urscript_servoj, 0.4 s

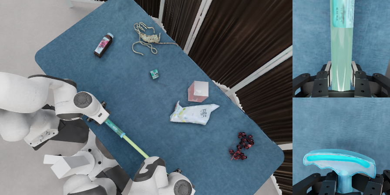R joints -20 4 -10 -162 2 165 6, 308 -434 46, -2 1 -100, -99 -12 2, 0. L joints -17 -3 -20 -172 -6 168 6, 248 76 50, -2 1 -100, -99 -12 1, 26. Camera 312 -244 1172, 17 18 -97, 74 -68 0
servoj([-0.3457, 0.0691, -0.1809, -2.8305, 0.0393, 2.8769, 0.1025]) # right
rq_move(254) # right
servoj([-0.3042, -0.0580, -0.3408, -3.0012, -0.0982, 2.9273, 0.1131]) # left
rq_move(176) # left

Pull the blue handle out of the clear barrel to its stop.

servoj([-0.3489, 0.1356, -0.1513, -2.8406, 0.0999, 2.9721, 0.0632]) # right
rq_move(255) # right
servoj([-0.2529, 0.0287, -0.3283, -3.0078, 0.1151, 3.0323, -0.0300]) # left
rq_move(255) # left
